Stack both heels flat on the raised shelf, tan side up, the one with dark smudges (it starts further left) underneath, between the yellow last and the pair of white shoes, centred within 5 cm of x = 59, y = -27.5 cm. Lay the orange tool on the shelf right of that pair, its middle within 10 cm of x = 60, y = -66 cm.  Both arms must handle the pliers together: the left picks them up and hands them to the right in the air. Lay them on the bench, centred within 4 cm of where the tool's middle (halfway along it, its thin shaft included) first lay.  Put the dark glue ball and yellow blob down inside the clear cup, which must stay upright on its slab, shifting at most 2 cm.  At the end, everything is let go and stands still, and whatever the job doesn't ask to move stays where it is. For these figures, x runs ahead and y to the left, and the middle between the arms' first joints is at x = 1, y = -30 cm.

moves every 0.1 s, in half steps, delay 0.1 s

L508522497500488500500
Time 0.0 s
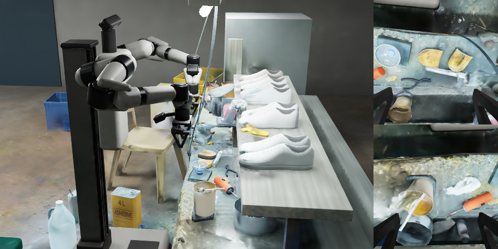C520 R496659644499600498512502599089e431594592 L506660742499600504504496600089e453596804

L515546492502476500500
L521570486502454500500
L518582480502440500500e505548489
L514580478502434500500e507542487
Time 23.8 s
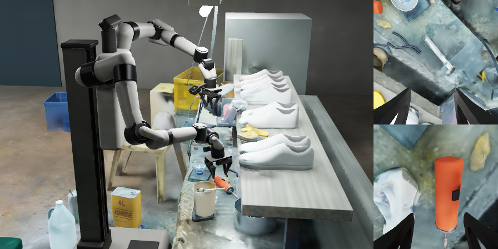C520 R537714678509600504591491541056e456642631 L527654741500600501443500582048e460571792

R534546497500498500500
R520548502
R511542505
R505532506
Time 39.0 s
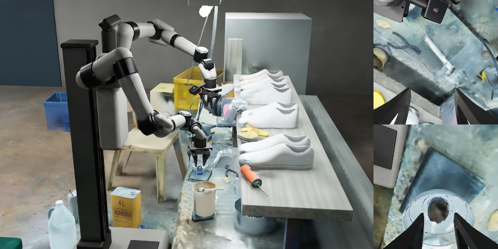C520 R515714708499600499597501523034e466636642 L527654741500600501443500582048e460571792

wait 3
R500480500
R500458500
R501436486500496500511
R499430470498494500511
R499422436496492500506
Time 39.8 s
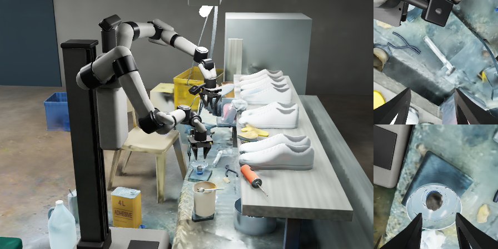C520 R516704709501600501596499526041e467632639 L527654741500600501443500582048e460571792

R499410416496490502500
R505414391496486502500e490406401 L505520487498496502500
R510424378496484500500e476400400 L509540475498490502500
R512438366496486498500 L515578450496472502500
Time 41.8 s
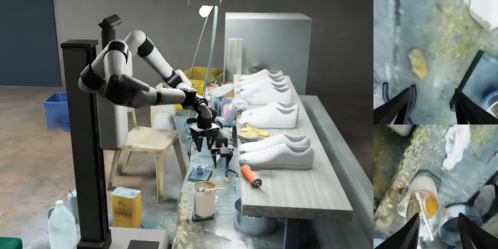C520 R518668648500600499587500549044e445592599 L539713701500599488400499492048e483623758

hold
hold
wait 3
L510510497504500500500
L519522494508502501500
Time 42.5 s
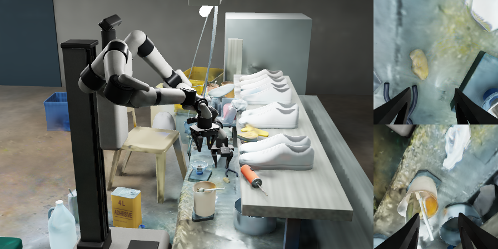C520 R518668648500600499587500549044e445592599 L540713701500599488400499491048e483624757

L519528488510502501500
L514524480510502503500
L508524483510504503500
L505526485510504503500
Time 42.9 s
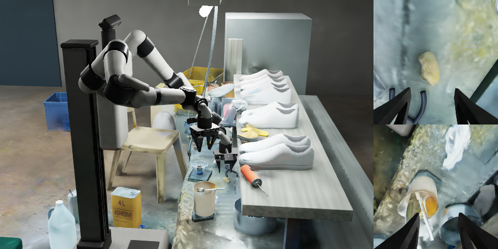C520 R518668648500600499587500549044e445592599 L544719701501600496400500492048e485625748

L501530490506502503500
L497534490
L491534493
L491530495
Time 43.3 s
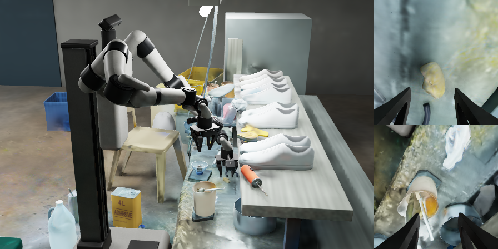C520 R518668648500600499587500549044e445592599 L545726700499600500400499493048e485626740

L495514494500502500461
L499504494500502500461
L502498498500500500474
L500498496500500500484
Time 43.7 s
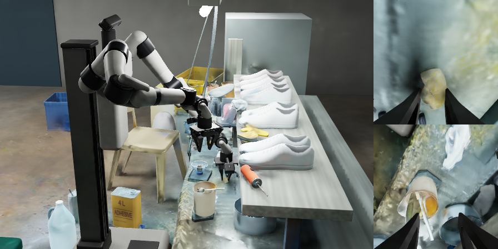C520 R518668648500600499587500549044e445592599 L544728700499600500400499493026e485627738

L500498498500500500484
L500498498500500500484
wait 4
L494484501
L490468501
L472440503
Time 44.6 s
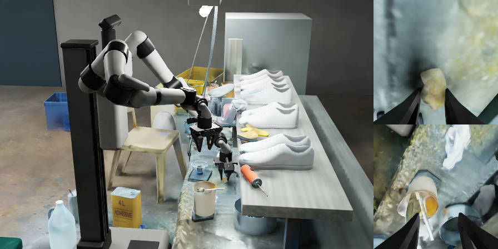C520 R518668648500600499587500549044e445592599 L543726698499600499400499493026e485627741

L459422510
L447408513
L446400522
L445420536504496500490
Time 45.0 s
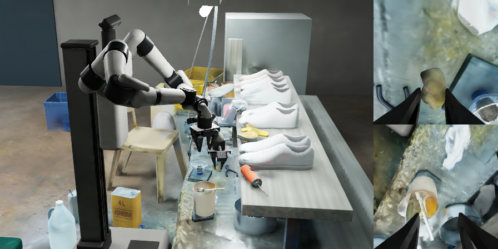C520 R518668648500600499587500549044e445592599 L534710698499600499400499493026e485622753

L444444544504492500490
L434478557504494500490
L422498560
L439520549
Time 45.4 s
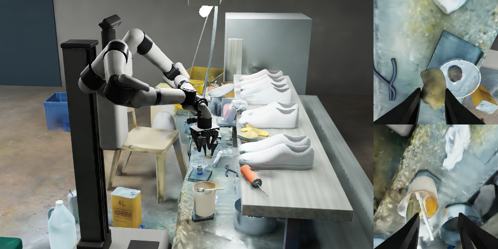C520 R518668648500600499587500549044e445592599 L523699705501600499400500491026e482617766

L463530532
L485518512
L492508505
hold
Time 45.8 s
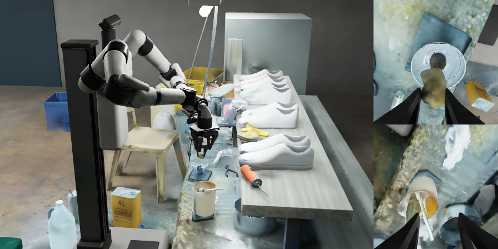C520 R518668648500600499587500549044e445592599 L516702710499600500401499490026e478619771

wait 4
L490522497
L483542494500504500490
L481550494
L492542497
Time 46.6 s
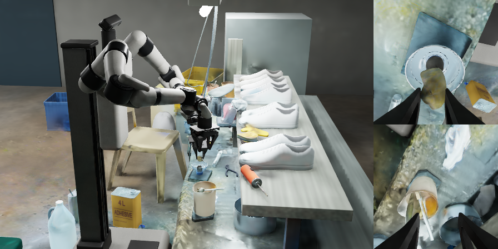C520 R518668648500600499587500549044e445592599 L514708710499600501400499492026e477621771

L502520498498500500514
L504506498498500498509
L504502498500500498507
L504500498
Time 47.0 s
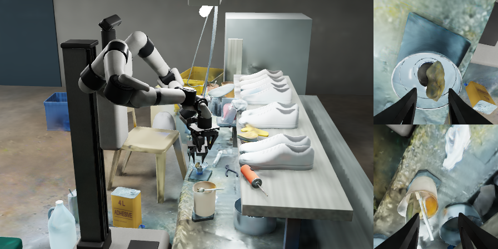C520 R518668648500600499587500549044e445592599 L513711710499600500400499492035e477623770

hold
L504500498
hold
hold
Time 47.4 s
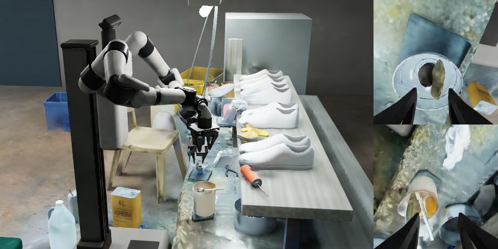C520 R518668648500600499587500549044e445592599 L514711709500600500400500492035e477623770

hold
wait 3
L502480500
L502460500
L511458509496502500500
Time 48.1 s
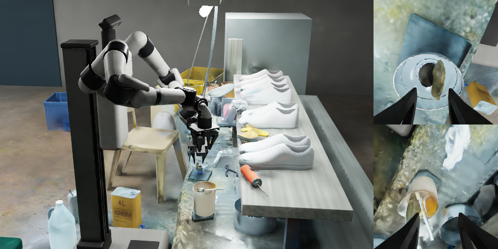C520 R518668648500600499587500549044e445592599 L514709709500600500400500492035e477622771

L522468522
L549480549492508501500
L575482563488514499500
L599498584490514497500
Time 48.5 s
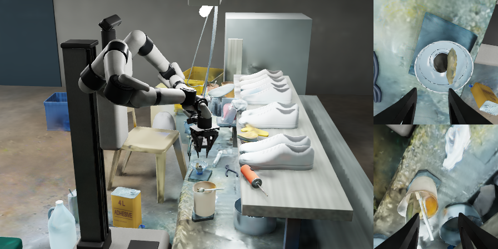C520 R518668648500600499587500549044e445592599 L521704713501600494400500498035e477617775

L601514586490514497500
L583530566492510499500
L566542552
L533546525
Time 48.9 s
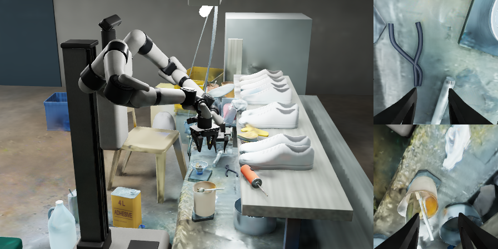C520 R518668648500600499587500549044e445592599 L541707729504599489400505504035e476613779

L512536501
L501516492
L499502492
hold
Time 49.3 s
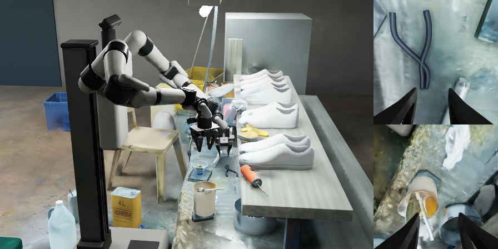C520 R518668648500600499587500549044e445592599 L545713730503599488400504505035e478617775

hold
hold
L510512497
L521524494
L519540490
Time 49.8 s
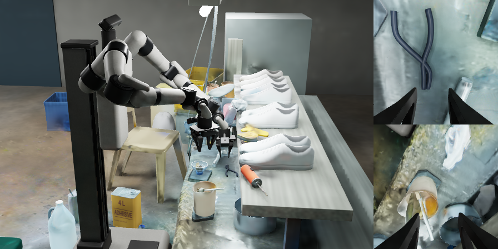C520 R518668648500600499587500549044e445592599 L548715731503599489400504505035e478619773

L510550483
L503550486
L499546486
L499534486
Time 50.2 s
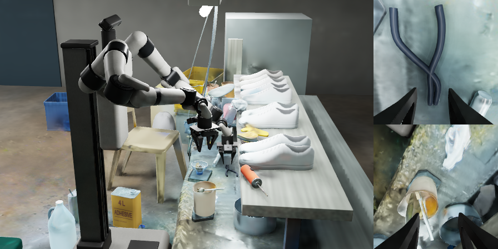C520 R518668648500600499587500549044e445592599 L549723730502599488400503505035e480623767

L499526490
L501512492498500498465
L502504496498500498465
L502502498500500500479
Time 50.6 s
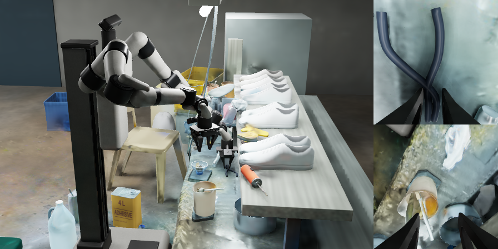C520 R518668648500600499587500549044e445592599 L549727729502599488400502505016e480626764

L500502498500500500484
L500502498500500500484
L498502498500500500484
hold
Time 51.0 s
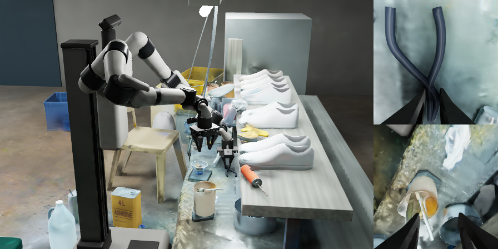C520 R518668648500600499587500549044e445592599 L549727729502599488400502505016e480626764

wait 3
R502500498515506505540 L496488500498500500490
R504498496527512507540 L492474499496500500490
R511498487550522513527 L478462486488500499490
R505502491566528519507 L471454475482500500490
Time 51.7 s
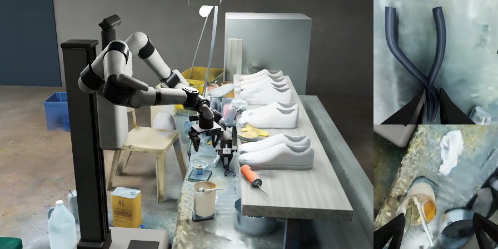C520 R519667649497599514590496544080e444592598 L547725727501599484400502505016e479625767

R505504487573532521500 L460440448464502500490
R499506492575532522500 L450432427448504501490
R501506492577532522500 L455434412434506501490
R501508490577532522500 L469438411428504501490
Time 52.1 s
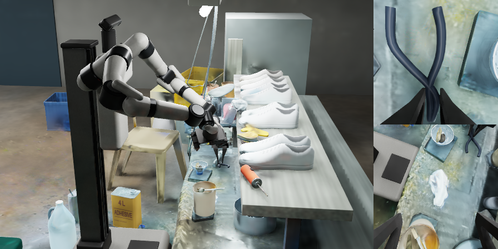C520 R521665647493577563598492520083e441597596 L538713713499590456400503507016e473624777

R499506492577530522500 L476444406426504502490
R496506498579528522500 L474448400426504502490
R496506496566524517500 L471450392424506504490
R495506494556520514500 L465454395422506504490e468590441
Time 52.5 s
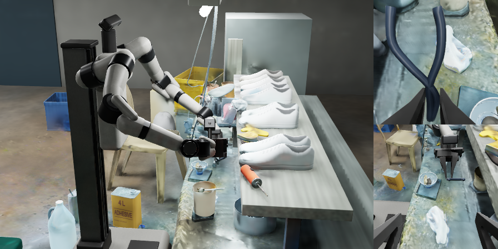C520 R522664644504534594600502496083e439609597 L534701694498556417401507507016e467633777

R499504508533510509500 L460448389424506504490e466590425
R502506522515504505500 L452440384424506504490
R500500520 L453438392438508502490
R499498512 L462440407452504501490
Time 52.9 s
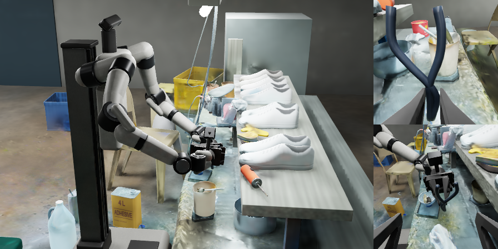C520 R522665646509515598599508490083e438615598 L524691671493503400401507507016e461649763

R500502504 L477452436470502499490
R500502504 L485458455480502498490
R498502504 L494476479490502499490
R498502504 L497488492
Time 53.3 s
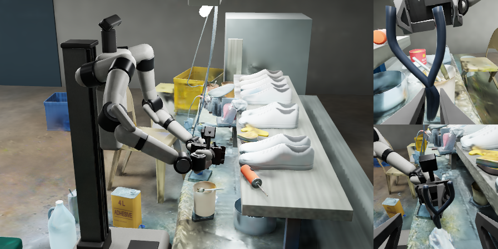C520 R522665646509515598599508490083e438616599 L521685661493489401400508506016e459653755

L498492496
L498494498
L498494498
L498492498
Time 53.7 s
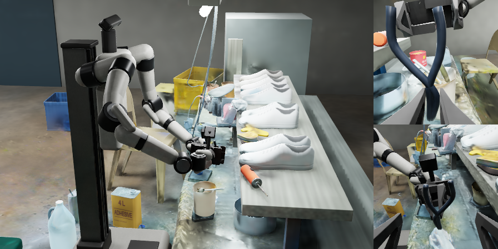C520 R522665646509515598599508490083e438616599 L521684661493488401401508506016e459654755

L500494500
hold
hold
hold
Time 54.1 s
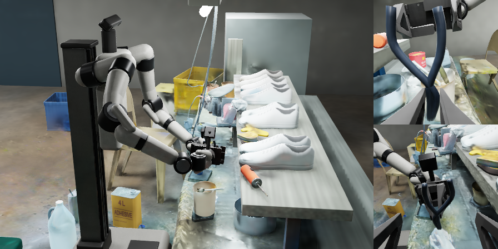C520 R522665646509515599599509490083e438616599 L521684661492488401401508507016e459654755

R505508528
R508516555
R506516580502498500500
R508510582
R506506560
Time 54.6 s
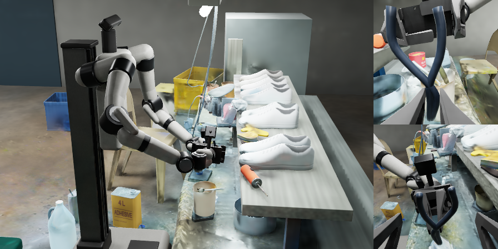C520 R523668659510513599599510489083e439619601 L521684661492488401401508507016e459654755

R502504540
R504500516498498498460
R502500504498498500460
R500498500498498500460
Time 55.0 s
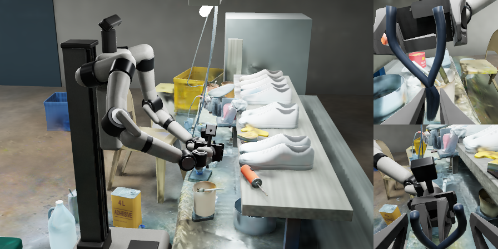C520 R524669664509513599599510489056e440621602 L521684661493488401401508506016e459654755

R500498500498498498474
R500498498498498498474
R500500498498498498474
hold
hold
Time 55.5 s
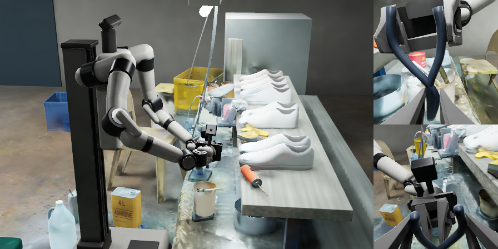C520 R524669664509513599599510490056e441621602 L521684661493487401401508506016e459654755

hold
hold
L500500500500500500527
L500500500500500500527
L500500500500500500523
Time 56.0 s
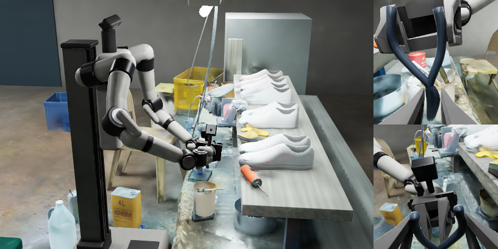C520 R523669664509514599599510490056e441621602 L521684661492487401401508506036e459654755

L500500500500500500505
hold
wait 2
R500504498496500500490 L502504522
R499512494492498499490 L505506544
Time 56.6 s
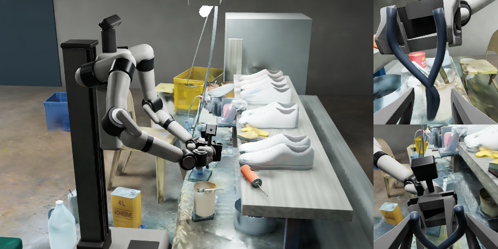C520 R523669664509514599599509490056e441620602 L520683661492487401401509507040e458653758

R501540508471492495490 L510512581520500498500
R501566526453488493490 L515516611538498494500
R506574540436484488490 L518512619557498492500
R512568541428480483490 L515506609569500491500
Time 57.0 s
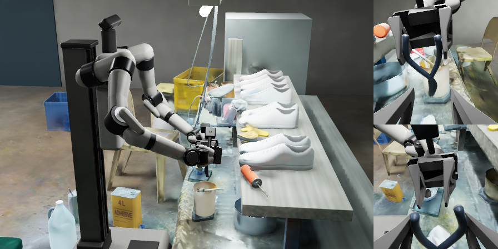C520 R522680666502539592600506495056e444619603 L521685676490503401401510510040e458647769

R522558534426478482490 L514486595575502488500
R527554531426478482490 L522470592577502488500
R531554531424478482490 L525456586575502486500
R536554533424478482490 L533448585575500486500
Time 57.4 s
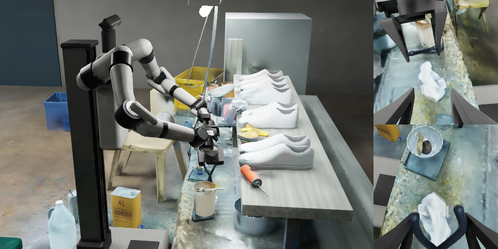C520 R524696671496581558599498510056e453616608 L522683694489552415402508518040e462624788

R546552535426476482490 L534442579567500487500
R554554535426476484490 L530438575559502488500
R558550532436482486490 L522452560539502492500
R560544536449484489490 L515462545524500496500e499464508
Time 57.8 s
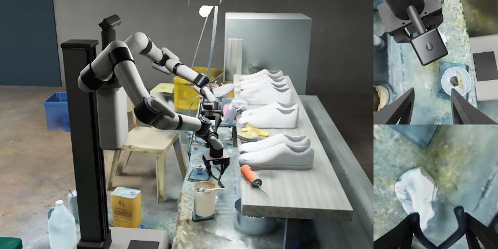C520 R532709674500600507596498527056e467617624 L527672708493583445403507523040e466605793

R547530525469490493490 L509484525512498499500
R534520519485494495490 L507494511
R515510509496496498490 L505500506
R504506498 L505500506
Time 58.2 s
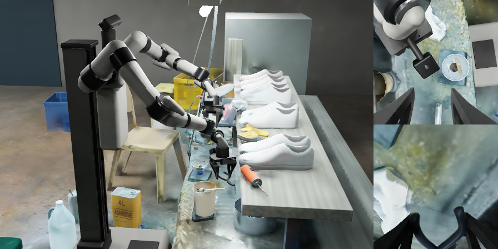C520 R541715679505599487594500533056e475620640 L528669712493587451403506524040e466601794

L502500504
L502500504
hold
hold
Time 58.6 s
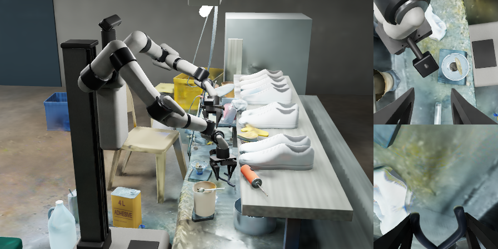C520 R541716679504599487594500533056e475620640 L528669712494587451403506523040e466601794

hold
hold
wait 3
R504516504500502500490
R511534505
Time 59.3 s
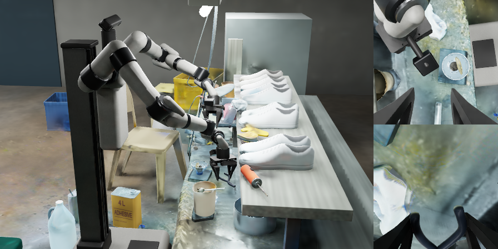C520 R541716678505599487594500533056e475621641 L529669712494587452403506523040e466600794

R508548503
R507548513500500498490
R505534514
R503522514
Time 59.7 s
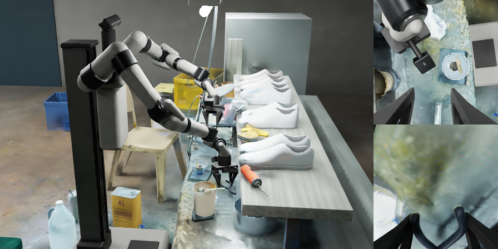C520 R542725677503599485595501531056e475625646 L528669712494587452403506523040e466600794

R505508510502500500514
R505502506502500498513
R502500504502500498512
hold
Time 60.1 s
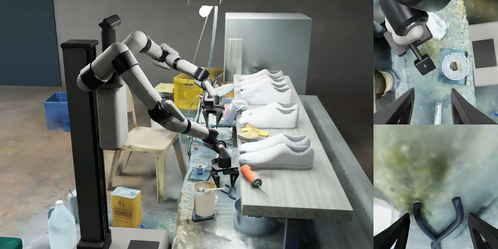C520 R542726678504599486595501531067e476626649 L529669712494587452403506523040e466600794

hold
hold
hold
hold
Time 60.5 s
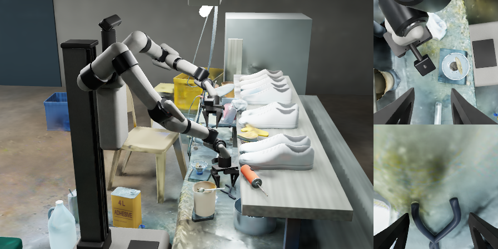C520 R543726679504599486595500532067e476626648 L529669712494587452403506523040e466600794

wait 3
R498488502
R498474502
R491466487
R482470466
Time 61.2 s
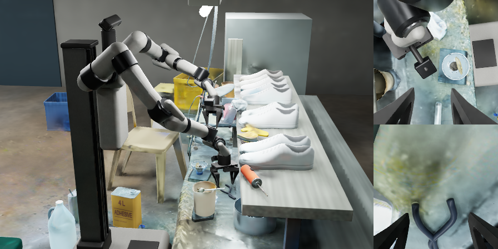C520 R543723681506599488595499532067e475624646 L529669712494587452403506523040e466600794

R455466436
R433458416
R430438405
R435424398494504501500
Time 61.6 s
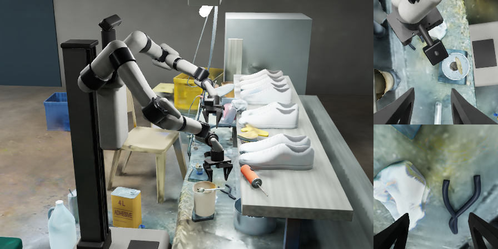C520 R531714670505599489594499533067e470616628 L529669712494587452403506523040e466600794

R448416409
R458418422
R468440439
R473460453
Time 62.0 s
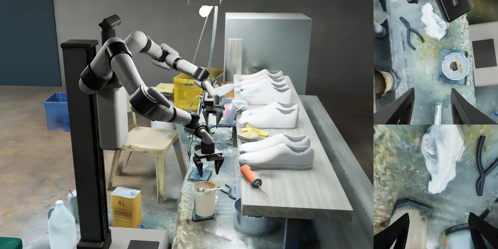C520 R523700658506599487595498532067e463605614 L529669712494587452403506523040e466600794

R481482474
R489494491
R498500496
R498500498
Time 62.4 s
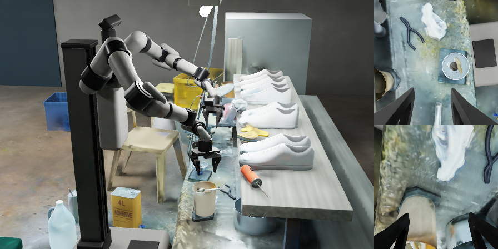C520 R520696653506599487595499532067e460600611 L529669712494587452403506523040e466600794

hold
hold
hold
hold
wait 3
